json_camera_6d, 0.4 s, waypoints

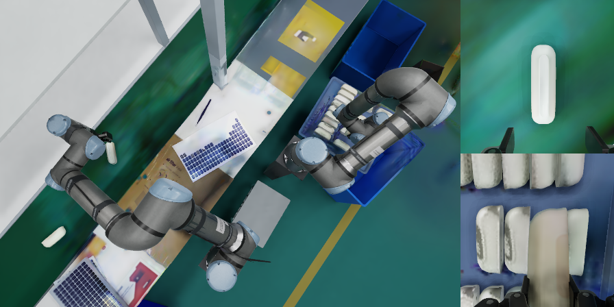R 728 -122 1571, -4 15 99, -50 85 -15, 38. L -593 -50 1198, 0 16 99, -97 23 -4, 72. Camera 1256, 0 -15 -99
{"right": {"position": [0.728, -0.122, 1.571], "rotation": [0.866, 0.497, -0.044, -0.498, 0.855, -0.147], "gripper": 0.038}, "left": {"position": [-0.593, -0.050, 1.198], "rotation": [0.236, 0.960, -0.152, -0.972, 0.233, -0.042], "gripper": 0.072}}

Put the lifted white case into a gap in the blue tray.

{"right": {"position": [0.730, -0.119, 1.586], "rotation": [0.840, 0.540, -0.062, -0.543, 0.829, -0.132], "gripper": 0.000}, "left": {"position": [-0.593, -0.050, 1.198], "rotation": [0.237, 0.960, -0.152, -0.972, 0.233, -0.042], "gripper": 0.072}}
